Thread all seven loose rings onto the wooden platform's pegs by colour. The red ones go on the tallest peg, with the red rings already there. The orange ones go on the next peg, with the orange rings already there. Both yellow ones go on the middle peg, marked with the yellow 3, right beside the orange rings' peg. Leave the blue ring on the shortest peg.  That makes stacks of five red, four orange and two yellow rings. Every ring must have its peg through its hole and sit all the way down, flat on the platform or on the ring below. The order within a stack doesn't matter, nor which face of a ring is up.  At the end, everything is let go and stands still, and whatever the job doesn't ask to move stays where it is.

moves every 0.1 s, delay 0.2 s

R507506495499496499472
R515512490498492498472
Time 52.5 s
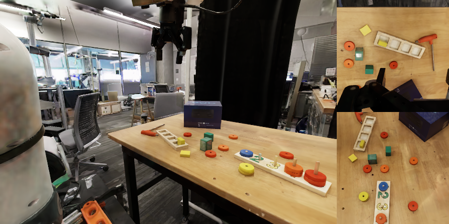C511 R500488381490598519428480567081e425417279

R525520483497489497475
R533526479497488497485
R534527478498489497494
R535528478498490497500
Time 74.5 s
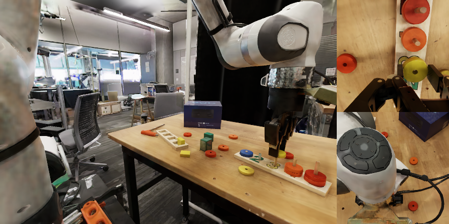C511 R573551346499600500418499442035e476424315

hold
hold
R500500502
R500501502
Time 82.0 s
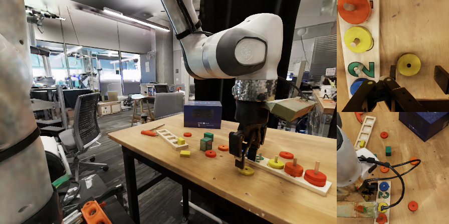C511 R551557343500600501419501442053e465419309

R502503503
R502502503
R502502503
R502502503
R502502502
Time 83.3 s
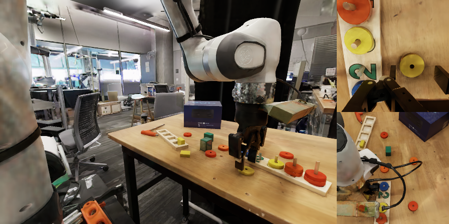C511 R552558344501600500418501443053e466419310

hold
R499503500
R500506500
R501509500
R501510500
R503511501
R503509502
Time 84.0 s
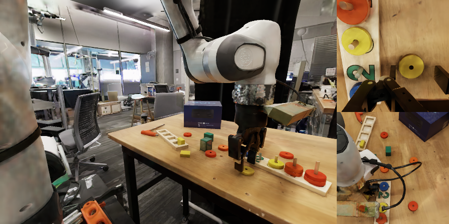C511 R551561344500600499418499443053e467420311

R503506502
R502503503
R502501503
R502501503
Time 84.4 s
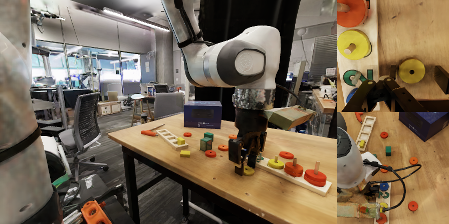C511 R552562343499600498418499443053e469420312

R501501503
R500501502
hold
hold
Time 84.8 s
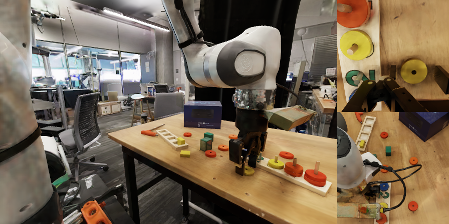C511 R552562344500600500418500443053e469421312

hold
hold
hold
hold
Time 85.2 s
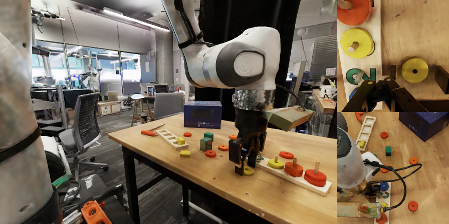C511 R552562345500600500418500443053e469421312

R500500499500500500460
R500500499500500500460
R500500499500500500460
R500500499500500500460
R500500499500500500463
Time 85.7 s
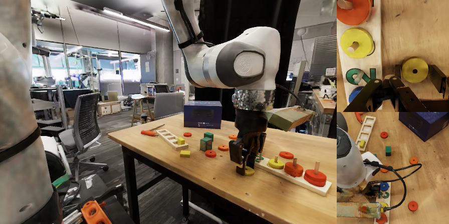C511 R552562344500600500418500443037e469421312

R500500499500500500463
R500500499500500500463
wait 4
R497494499
R495488498
R500474499
R505460500
R513451500
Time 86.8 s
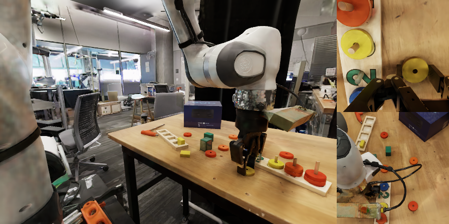C511 R553562344501600500418501443037e468420311

R520448499
R529459498
R533473497
R529485496498500502490
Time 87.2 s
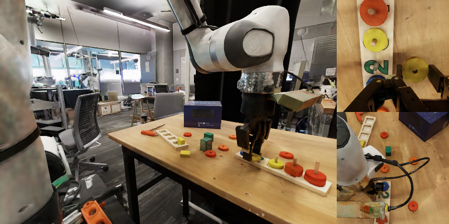C511 R558549346501600502418502443037e466419309

R527496497497500502490
R524503499497500503490
R522505500498500503490
R520505501498500503490
